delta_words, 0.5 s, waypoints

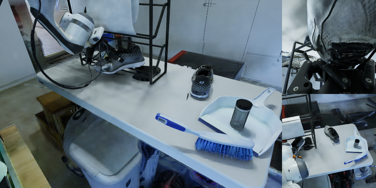R -120 379 966, 71 67 22, -28 -2 96, 79. Camera 476, -1 54 84, 100 3 0

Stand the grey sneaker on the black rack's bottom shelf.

R left 4 up 14 near 7 tipaway 1 tipright 1 open 10
